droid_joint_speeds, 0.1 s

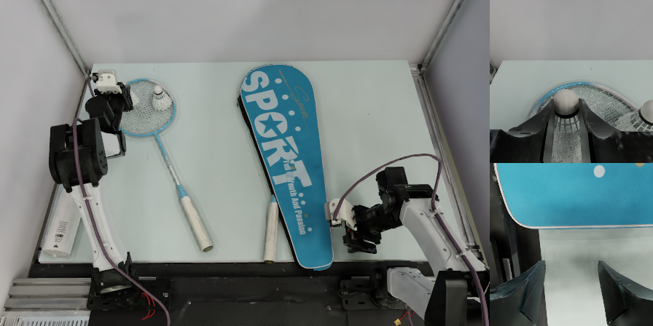R joints 0 60 30 -60 -35 -87, 131 -235 46, 1 57 -82, 100 -3 -1, 57. L joints 13 132 69 64 12 0, 596 398 96, 100 0 2, 0 -100 1, 22. Camera -183 3 947, 51 2 -86, 0 -100 -2

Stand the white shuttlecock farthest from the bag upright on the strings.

[0.01, 0.01, 0.00, 0.01, 0.00, 0.01, 0.34, 0.00, 0.00, 0.00, 0.00, 0.00, 0.00, 0.88]
